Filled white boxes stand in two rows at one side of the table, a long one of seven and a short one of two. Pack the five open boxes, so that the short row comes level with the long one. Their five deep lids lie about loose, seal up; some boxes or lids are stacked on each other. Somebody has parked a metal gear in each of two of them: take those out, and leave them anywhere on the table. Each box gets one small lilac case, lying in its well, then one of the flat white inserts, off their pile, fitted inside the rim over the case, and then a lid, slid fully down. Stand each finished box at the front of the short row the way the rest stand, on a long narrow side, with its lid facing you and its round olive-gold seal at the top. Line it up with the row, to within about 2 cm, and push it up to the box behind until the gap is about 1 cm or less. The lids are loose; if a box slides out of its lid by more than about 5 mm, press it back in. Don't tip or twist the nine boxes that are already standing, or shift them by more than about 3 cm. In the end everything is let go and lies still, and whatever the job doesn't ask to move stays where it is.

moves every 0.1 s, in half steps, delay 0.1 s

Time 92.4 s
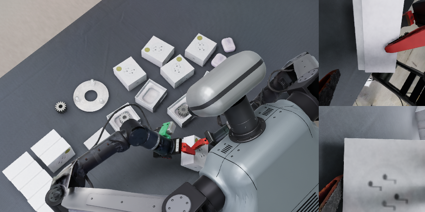C565 R537833356429557459437423502088 L524820352565576496576435495092

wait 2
L516524499
L550562494497498500500
L565572490
L544538493
L511506503
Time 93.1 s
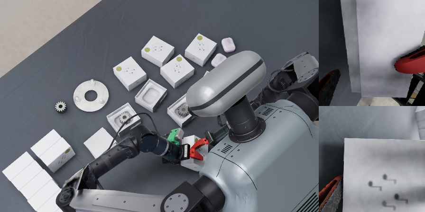C565 R537833356429557459437423502088 L534830350566575495575434497092

L497500506
L496502504
L497502503
L497502503
hold
hold
